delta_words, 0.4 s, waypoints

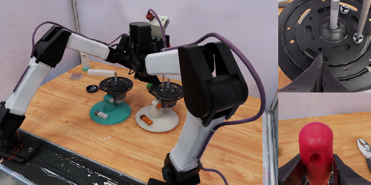R 100 285 748, 57 4 82, 82 -1 -57, 28. L 77 431 798, 87 22 -44, -45 0 -89, 0. Camera 585, 0 52 85, 100 -1 0

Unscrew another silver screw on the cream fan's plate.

R left 3 down 12 near 2 tipnear 3 ccw 24 close 28 L right 0 tipaway 0
